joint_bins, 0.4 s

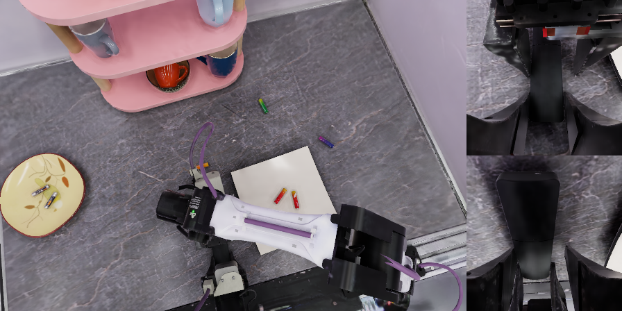R joints 58 124 91 -60 2 60, 170 34 14, -1 -4 -100, -2 -100 4, 53. L joints -95 105 45 -35 -69 -96, 123 43 20, 93 -4 -37, -4 -100 1, 38. Camera 155 13 746, 27 -8 -96, -26 -97 1

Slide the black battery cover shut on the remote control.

129 128 128 128 128 129 160 128 128 128 128 128 128 0
